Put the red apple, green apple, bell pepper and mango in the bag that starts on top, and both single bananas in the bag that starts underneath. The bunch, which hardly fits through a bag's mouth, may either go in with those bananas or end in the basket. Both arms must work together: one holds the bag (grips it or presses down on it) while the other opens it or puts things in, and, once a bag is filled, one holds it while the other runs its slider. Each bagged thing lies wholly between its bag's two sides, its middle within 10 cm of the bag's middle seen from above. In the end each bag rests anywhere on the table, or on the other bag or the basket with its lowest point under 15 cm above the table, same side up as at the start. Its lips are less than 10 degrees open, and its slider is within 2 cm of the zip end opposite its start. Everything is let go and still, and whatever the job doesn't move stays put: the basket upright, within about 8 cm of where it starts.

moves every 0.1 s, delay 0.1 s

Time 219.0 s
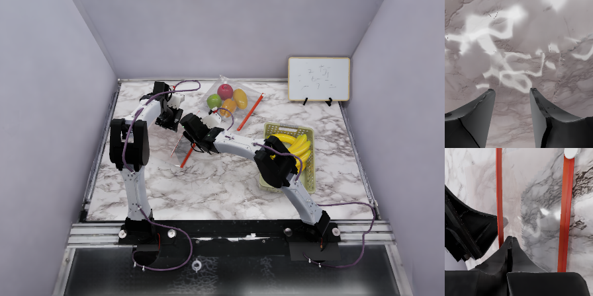C561 R465725394473561574568567469000 L447732403516591537592500460041

R493521480475468517500 L497410479550507492500
R504520492477474518500 L496409472558509491500
R504511502485483516500 L492422465557509492500
R498508501491488513500 L490435460554508494500
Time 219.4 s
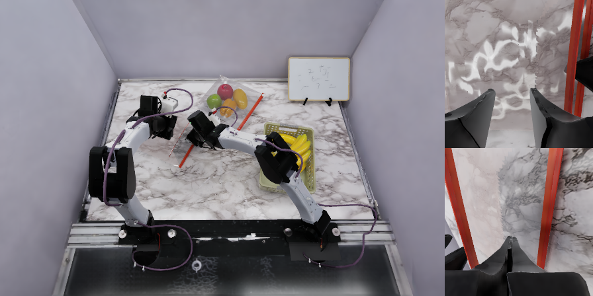C561 R469733393454571554566568468000 L443717385525568569590509458041

R493513494495490509500 L497449463545507496500
R492519490496492506500 L503459466538507498500
R494515491497494505500 L513467478528504500500
R495508495498496504500 L518475484521501501500
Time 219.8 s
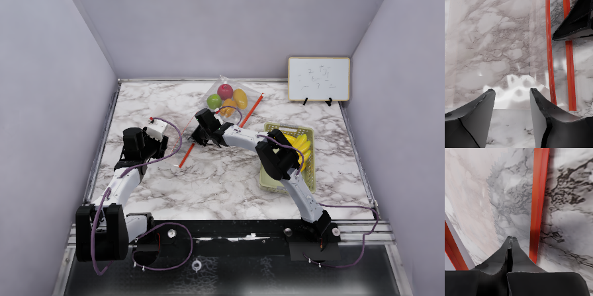C561 R468737392450571549566569468000 L443714372529547583590517459041

R495501497498496504500 L527482487515501501500
R495501497498496504500 L534489485511503501500
R495501496498496504500 L522487492509500500500
R496501497498497504500 L508484500508497499500
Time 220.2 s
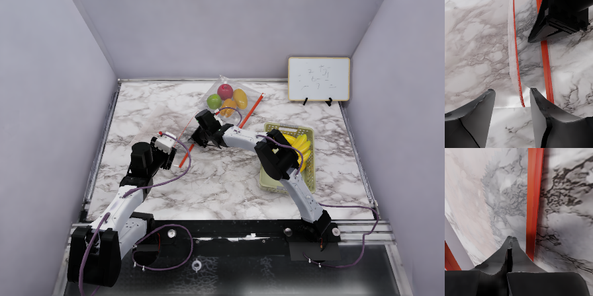C561 R468737392449570549565569469000 L454715365536543583585522452041

R497501498499497503500 L497480507507495499500
R498501499 L495480508507495498500
L497480507507497498500
L497480507507497498500
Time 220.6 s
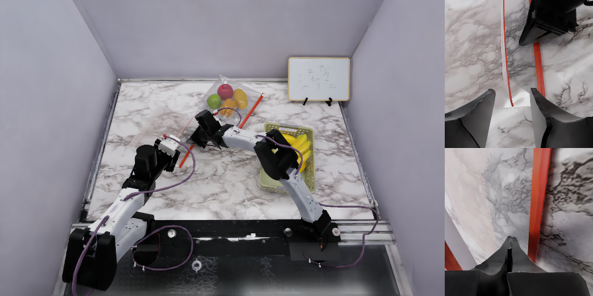C561 R466737391445569547564571470000 L454715365533542584586523455041

L498481506506498498500
L498484506505498499500
R502501500 L499489505504499499500
L500491504
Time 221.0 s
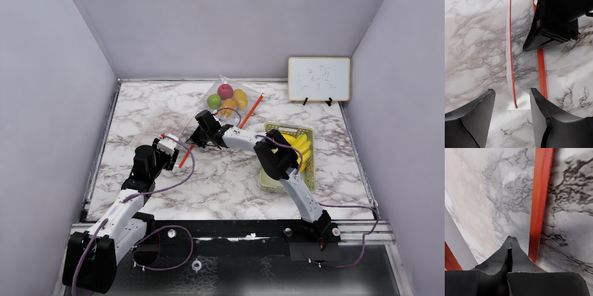C561 R466737391445569547564571471000 L453712366532538587587523457041

L501493503
L501495502
L500497501
L500499500
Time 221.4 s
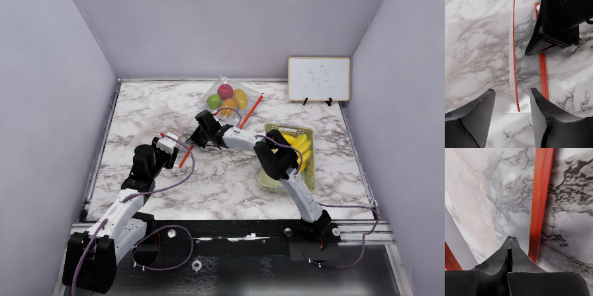C561 R466737391445569547564571471000 L453710367532536587588524458041

hold
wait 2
R500502499 L502506509504500499500
R499503499 L503511519508499498500
R498504499 L501521524506500498500
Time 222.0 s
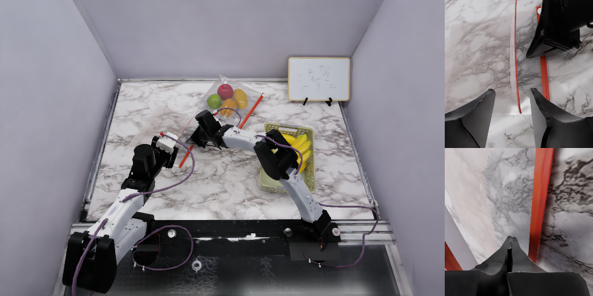C561 R466737391445569547564571471000 L454708369532531589588525459041

R497504499 L499530521503501499500
R497505500 L497524514
R498505501 L498513509503502499500
R498504501 L500510505502503500500
